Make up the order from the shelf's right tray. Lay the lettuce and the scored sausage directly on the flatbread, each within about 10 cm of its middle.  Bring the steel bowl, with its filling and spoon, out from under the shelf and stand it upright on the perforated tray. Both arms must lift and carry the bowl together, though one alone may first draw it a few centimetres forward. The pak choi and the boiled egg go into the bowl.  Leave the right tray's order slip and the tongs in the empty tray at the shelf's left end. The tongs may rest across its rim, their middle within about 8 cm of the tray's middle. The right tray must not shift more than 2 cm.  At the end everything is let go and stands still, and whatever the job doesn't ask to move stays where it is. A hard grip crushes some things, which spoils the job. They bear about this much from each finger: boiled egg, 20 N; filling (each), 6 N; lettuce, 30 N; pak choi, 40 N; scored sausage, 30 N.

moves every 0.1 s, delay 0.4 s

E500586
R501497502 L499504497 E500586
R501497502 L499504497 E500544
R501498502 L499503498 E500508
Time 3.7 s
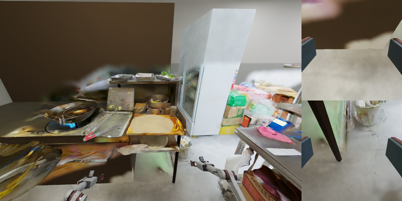C521 R595698407497566575600501503078e606658260 L396710387496567574600503503078e396660239 E500523

L499502499
hold
R495492499499500500500 L500492491499501500500
R490486497498500500500 L499483482497501499500
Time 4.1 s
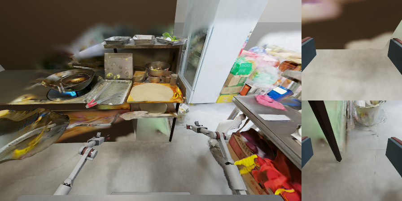C538 R593696404497566575600501502078e602656256 L394708385497567574600503502078e392658237 E500538

R484476496497500500500 L498472473496501498500
R480471494496499500500 L498464467495502498500
R478466495496499499500 L491456476492502499491
R477466495496500499500 L484450487489502499491
R476464496496500500500 L479444500489502500481
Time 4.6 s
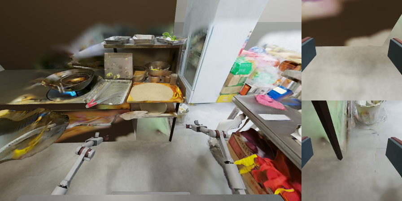C538 R590692402498568573600501502078e600656258 L393703380498570572600501502078e389657236 E500538

R477465495496499500500 L475444504488502501487
R478463496497499500500 L475443509490502501482
R479464497497499500500 L476442511492502501489
R481465498497500500500 L477443514496502501489
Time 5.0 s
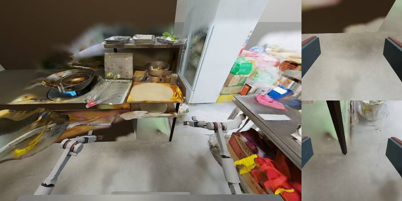C538 R581679399498573568600500502078e595654264 L390686369502580560600499498068e378654241 E500538

R482465498497500500500 L477444518499501501495
R482464499498499500500 L479447521502501500500e493478540
R483464500498499500500 L481447524505501500500e495479535
R485465501 L483448524506501499500
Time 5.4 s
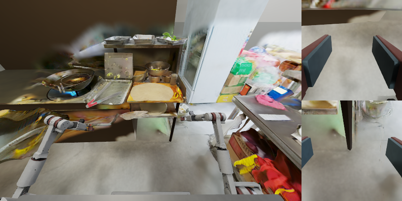C538 R573665397498577563600500503078e589651274 L381663371503588547600499495047e367646265 E500538

R486464502499500500500 L482448525507502500500
R488465502498500500500 L484448526508501500500
R488464502 L487448526508501499500
R489464503499500500500 L504454531510502499500
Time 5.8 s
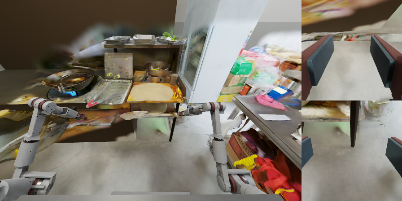C538 R566651396497580560600500504078e584645285 L373642380504587549600499493043e362636281 E500538

R489465503 L519459535513501499500e516493521
R490465504 L528464535514501499500e523499519
R490465504499500500500 L531466535514502498500
R490466503 L531466535514502498500
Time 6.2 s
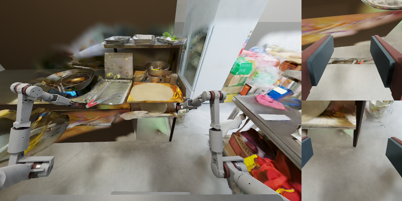C538 R561637396498582558600500504078e580637296 L367620390506581559600500491043e359627292 E500538

R490465504 L530467534513502499500
R492472503 L526474527511502499500
R494477502499500500500 L521478522509501499500
R497488501 L510489511504500499500
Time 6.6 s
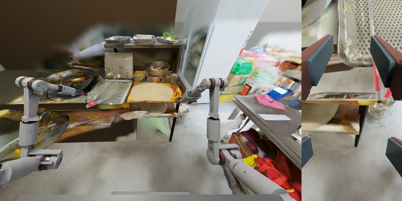C538 R557622397498583556600500504078e576628306 L378605405508566574599499489043e366625299 E500538

R499495502 L503498503
hold
hold
hold
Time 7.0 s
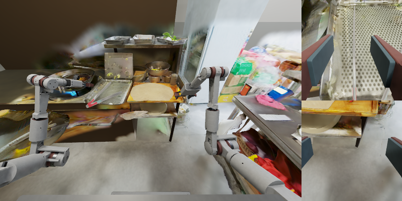C538 R554612398498583556600500504078e573620312 L388594416511555583599500487043e372625303 E500538

L500505503
L501510506
L501513507
L501509505
L500509505500500500495
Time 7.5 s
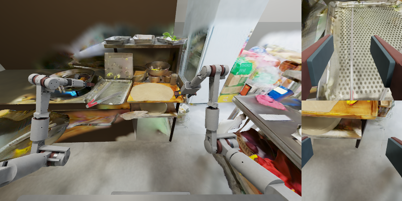C538 R554611398498583556600500504078e573619313 L388594417511554583599500487043e373625303 E500538

L501511506500500500495
L501514507
L501513507
L500510505
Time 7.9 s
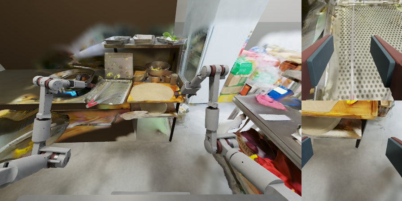C538 R554611398498583556600500504078e573619313 L388598419511554583599499487043e373626302 E500538

L501510505
L501512506e508506498
L501514507e509506497
L501513507
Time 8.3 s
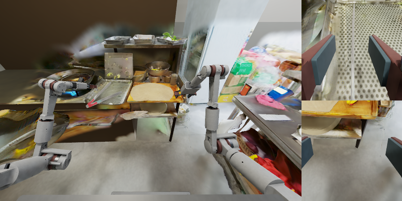C538 R554611398498583556600500504078e573619313 L388602422511554583599499488039e374628301 E500538

L500509505
L501510505500500501495
L501512507500500501495
L501514507
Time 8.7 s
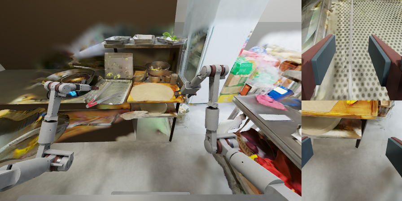C538 R554611398498583556600500504078e573619313 L390607425511554583599499487039e377629300 E500538

L501513507
L501510505
L500510504
L500512504
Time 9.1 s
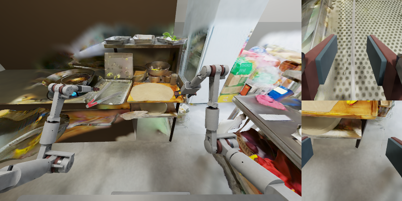C538 R554611398498583556600500504078e573619313 L389611427510554584599500488035e377631299 E500538

L501514505
L501514505
L501510503
L500510501500500500493
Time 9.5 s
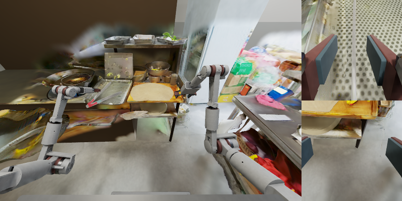C538 R554611398498583556600500504078e573619313 L389615430510554584599500488034e378632298 E500538

L500512500500500500493
L500510500
L500504500500500500472
L500501500500500500472
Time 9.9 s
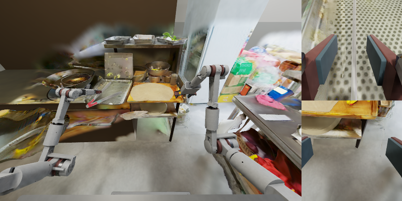C538 R554611398498583556600500504078e573619313 L389620431510554584599500488033e379633297 E500538

L500501500500500500484
L500500500500500500494
L500500500500500500494
L500500500500500500494
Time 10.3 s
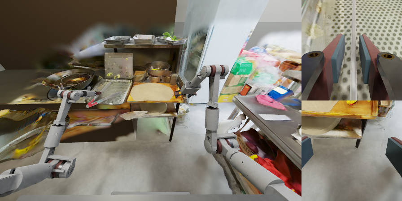C538 R554611398498583556600500504078e573619313 L389623432511554583599499488012e379634296 E500538

R503491502502499500500 L500489500
R506482504503499500500 L500477500
R510470507504499500500 L499462500
R513461509506498501500 L500451499
R515456511507498501500 L499444496501504500494
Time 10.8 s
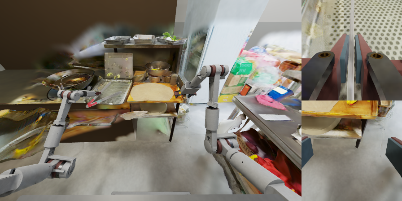C538 R554611398498583556600500504078e574618313 L389623431510554583599500488007e379634296 E500538

R515455511506498501500 L498442493502507500494
R515454511506498501500 L495443489502508500494
R516454511507498501500 L496444486502510499494
R516454511507498501500 L495443485502510499494
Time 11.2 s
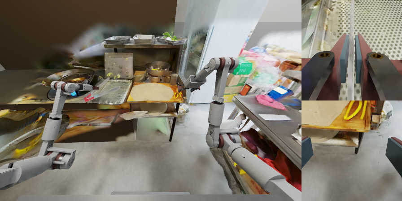C538 R558598401496579561600500506078e576613318 L390608430512555582599500486007e377627303 E500538

R515454510507498501500 L494443484501510500494
R514454510507498501500 L494443484501510500494
R513453510506497501500e478470498 L495442484502510499494
R512455510508497502500e495472500 L495443484502511499494
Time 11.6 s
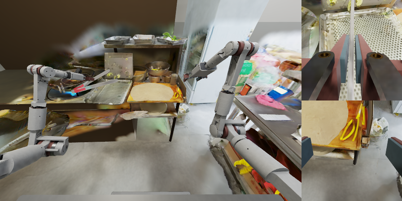C538 R565579406493573568600501510078e579602324 L390586425524554581596500472007e370614310 E500538

R507472505502499501500 L496466491501506500494
R510471506501499500500 L496465491500505500494
R513459509505498500500 L497454486500509499494
R517454510508498501500 L495442485501510499494
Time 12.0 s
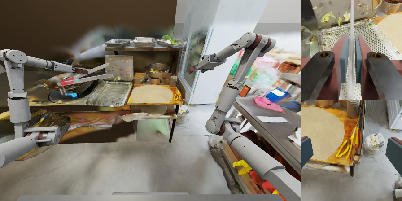C538 R572570409489565575599500513078e575601323 L390573417537553576590500456007e363606313 E500538

R510472506502499500500 L496465491501506500494
R510471506501499500500e515477502 L497465491501506499494
R512459509505498501500e522476502 L497454486500509499494
R518455510505498501500 L495443484501510499494
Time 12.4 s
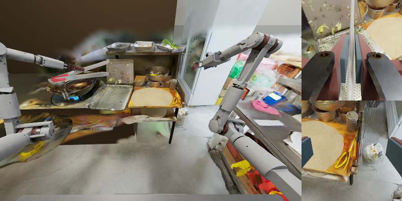C539 R573562415486559579599501517078e577597327 L385562414546552572584500446007e357597315 E500538

R516457509507498501500 L496444484502510500494
R510473506501499500500 L497467492501505500494
R506479504500499500500 L498475494500504499494
R508475505503499500500 L498473492500506499495e489471496
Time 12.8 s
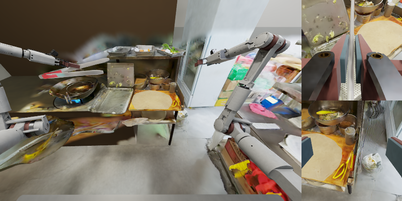C538 R581557418484553583598501519078e586597327 L388555409555551566577500436007e356591316 E500538

R506484503 L498479495501503500494e490480496
R502495501 L498493498
hold
hold
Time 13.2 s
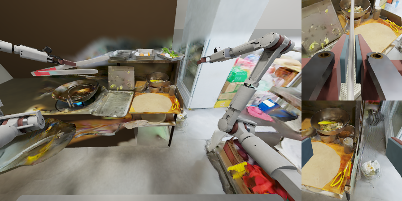C539 R584555418482549585598500521078e590598325 L385551402562551560570500429007e353587314 E500538

hold
B504498502
B509496504
B514494506
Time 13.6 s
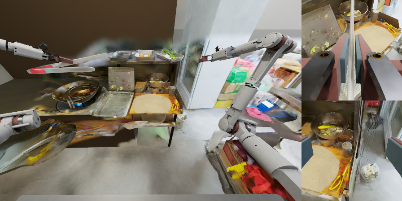C538 R585549421481548586598500522078e591594327 L384544402562550561570501428007e351580313 E500538

B517493506
B518492508
B518492508
B518492508
B518492508
B518491508
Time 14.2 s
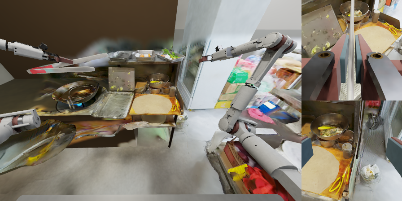C539 R585554422481548586598500522078e591598328 L384549402562550561570501429007e351584314 E500538

B518491508
B518491508
B518492509
B518492509
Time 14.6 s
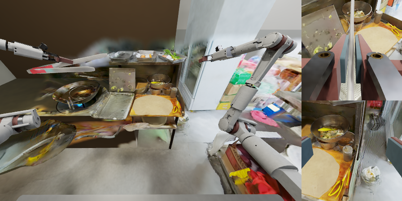C538 R583554422480548586597500522078e589598328 L382549401561550561570501429007e349585313 E500538

B518492508
B518492508
B518491508
B518491508
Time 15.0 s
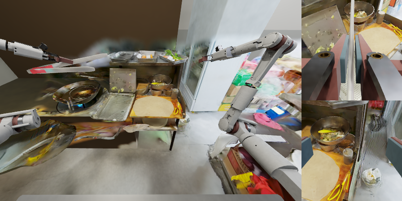C539 R585554424481548586598500521078e590599330 L384549406562550561569501428007e350585318 E500538

B518491508
B518491509
B518492509
B518492508
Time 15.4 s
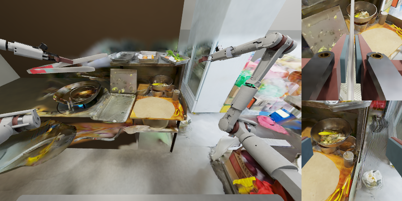C538 R590553422481548586598500522078e596597328 L389548403562550561570501428007e356584315 E500538

B518492508
B518492508
B518491508
B518491508
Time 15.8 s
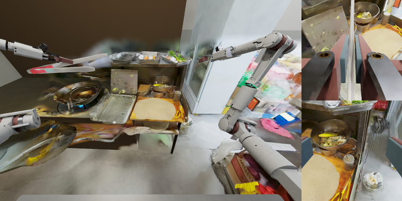C538 R586552418482548586598500520078e591596324 L385547402563550560569501427007e351583314 E500538

B518491508
B518492509
B518492509
B518492508
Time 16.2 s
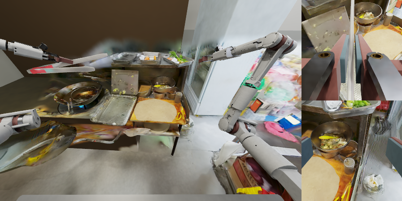C538 R584553421481548586598500521078e589597327 L383547403562550560569501428007e349583315 E500538

B518492508
B518491508
B518491508
B518491508
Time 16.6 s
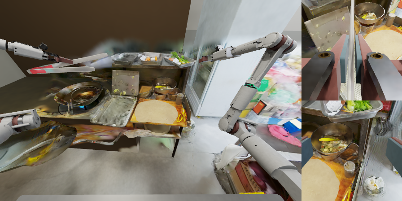C538 R586554422482548586598500521078e591598329 L385548405562550560569501428007e351584317 E500538

B518491508
B518492509
B518492509
B518492509
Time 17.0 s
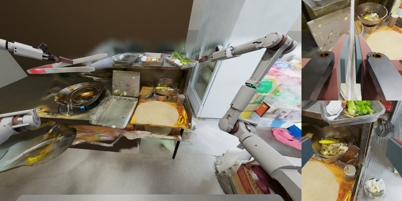C539 R584555420481548586598500522078e590599326 L384549401562550561570501428007e351585313 E500538

B518492508
B518491508
B518491508
B518491508
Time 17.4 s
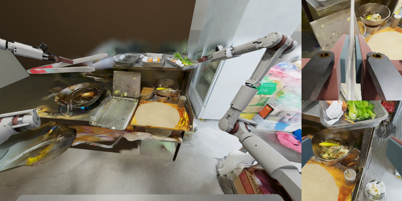C538 R585552421481548586598500522078e591597328 L384547402562550561570501428007e351583314 E500538

B518491508
B518492508
B518492508
B518492508
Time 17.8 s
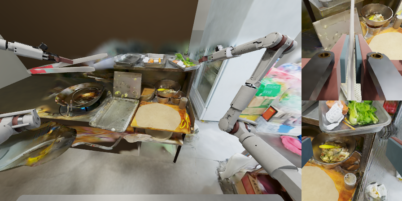C538 R587555421481548586598500521078e592599327 L386550403562550560569501428007e352586315 E500538

B518491508
B518491508
B518491509
B518491508
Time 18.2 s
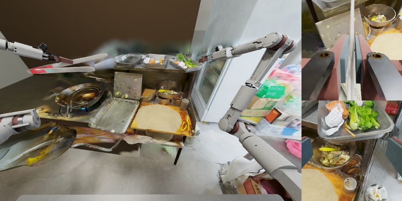C539 R585556419480548586597500523078e592600325 L384551398561550561570501429007e352587309 E500538

B518492508
B518492509
B518492508
B518491508
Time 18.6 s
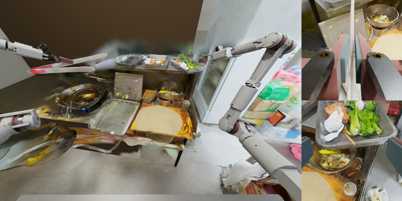C538 R584553421481548586598500521078e590597327 L383547403562550561570501428007e350583315 E500538

B518491509
B518491508
B518491508
B518492509
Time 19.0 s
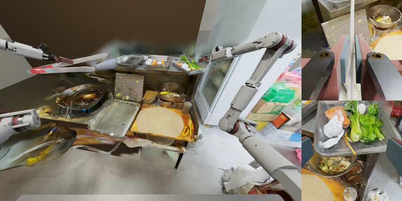C538 R585554421481548586598500522078e591598327 L384549402562550561570501428007e351584314 E500538

B518492508
B518492508
B517492509
B517491508
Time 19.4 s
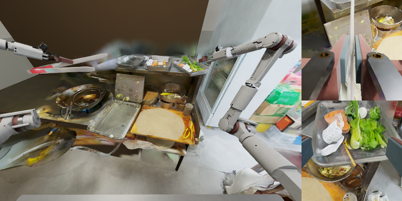C538 R586554422480548586597500522078e592598328 L385549402562550561570501429007e353585313 E500538

B517491508
B518491508
B518491508
B518491508
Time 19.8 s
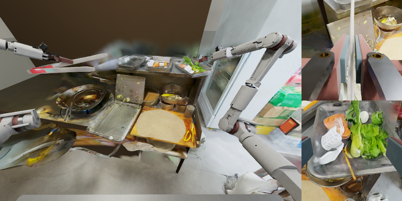C539 R585553420480548585597500523078e593597327 L385547399561550562571501429007e353583310 E500538

B518492509
B518492509
B518492508
B518491509
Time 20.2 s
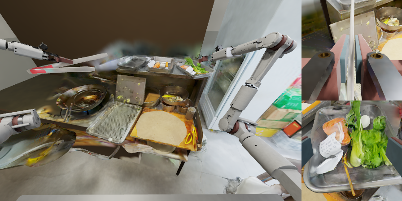C538 R587553422481548586598500521078e593597329 L386547404562550561569501428007e353583316 E500538

B518491508
B518491508
B518491508
B518492508
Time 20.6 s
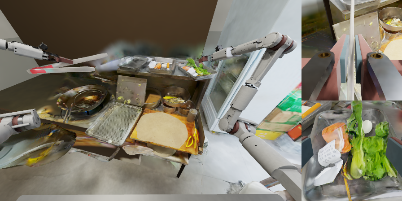C539 R589552419481548586598500522078e595596325 L388547400562550561570501428007e355582312 E500538

B517492508
B517492508
B517491509
B518491509
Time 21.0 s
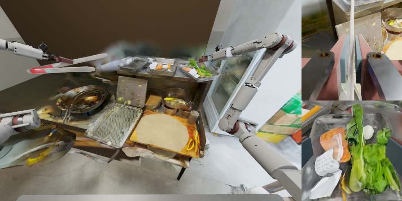C539 R590552419481548586598500521078e596596325 L389546401562550561570501428007e356582313 E500538

B518491509
B518491508
B518492508
B518492508
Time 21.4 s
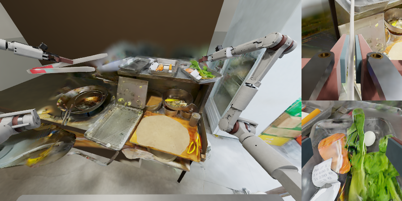C539 R584554420481548586598500521078e590598326 L383549402562550561570501428007e350584314 E500538

B513494506
B508495504
B504497502
hold
